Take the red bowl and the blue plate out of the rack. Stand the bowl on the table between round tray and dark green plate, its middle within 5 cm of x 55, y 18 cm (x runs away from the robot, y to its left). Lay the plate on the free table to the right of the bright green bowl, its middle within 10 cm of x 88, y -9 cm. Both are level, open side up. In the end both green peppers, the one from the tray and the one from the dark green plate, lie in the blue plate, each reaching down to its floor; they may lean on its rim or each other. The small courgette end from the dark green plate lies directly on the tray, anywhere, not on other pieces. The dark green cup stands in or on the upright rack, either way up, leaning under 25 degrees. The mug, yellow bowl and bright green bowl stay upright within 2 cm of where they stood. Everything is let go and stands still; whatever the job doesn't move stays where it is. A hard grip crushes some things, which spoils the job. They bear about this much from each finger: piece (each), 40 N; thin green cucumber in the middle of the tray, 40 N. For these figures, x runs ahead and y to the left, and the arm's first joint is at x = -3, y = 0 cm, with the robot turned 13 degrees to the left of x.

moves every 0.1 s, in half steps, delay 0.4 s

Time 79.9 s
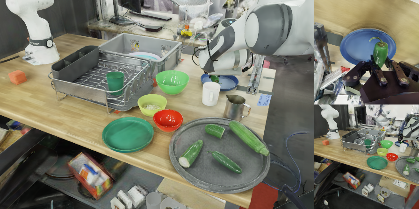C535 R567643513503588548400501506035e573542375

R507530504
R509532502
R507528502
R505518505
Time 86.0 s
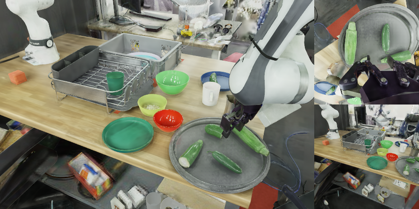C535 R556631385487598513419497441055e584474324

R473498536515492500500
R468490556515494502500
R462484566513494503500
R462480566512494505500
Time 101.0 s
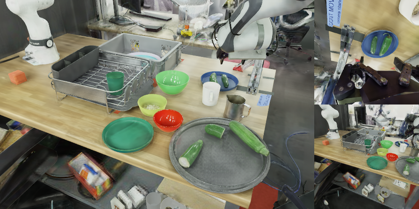C535 R581620500503588547400501505088e580513367

done
